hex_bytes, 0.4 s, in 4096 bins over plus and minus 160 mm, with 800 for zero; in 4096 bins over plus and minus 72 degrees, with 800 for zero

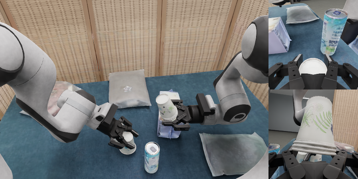R 98 597 518, -99 -8 -6, -5 -10 99, 68. L -26 687 463, 81 55 -23, -28 1 -96, 49. Camera 771, -2 66 75, 100 3 0

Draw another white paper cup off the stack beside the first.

8008008008008008003457F58008067FF7FD7FD6C5
